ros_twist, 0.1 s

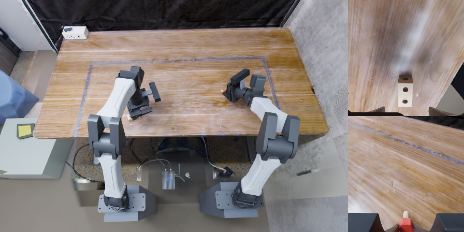R 500 -255 51, 69 51 -51, 58 -81 -3, 21. L 396 220 72, 0 -2 -100, -95 -31 1, 74. Camera -20 22 892, 43 -1 -90, -3 -100 -1

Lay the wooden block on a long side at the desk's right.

right_twist: {linear: {x: 0.000, y: 0.000, z: 0.000}, angular: {x: 0.00, y: 0.00, z: 0.00}}
right_gripper: {position: 0.000}
left_twist: {linear: {x: 0.000, y: 0.000, z: 0.000}, angular: {x: 0.00, y: 0.00, z: 0.00}}
left_gripper: {position: 0.074}
